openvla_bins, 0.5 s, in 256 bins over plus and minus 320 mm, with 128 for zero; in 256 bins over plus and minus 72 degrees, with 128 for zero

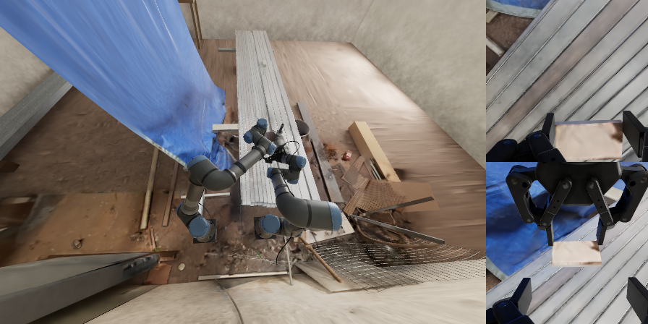R 189 -61 1146, -63 -20 75, 67 -62 40, 87. L 120 -100 1201, -4 52 85, 66 -63 41, 65. Camera 1564, 4 -51 -86

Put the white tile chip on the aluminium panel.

121 124 135 128 128 128 255 128 128 128 128 128 128 73
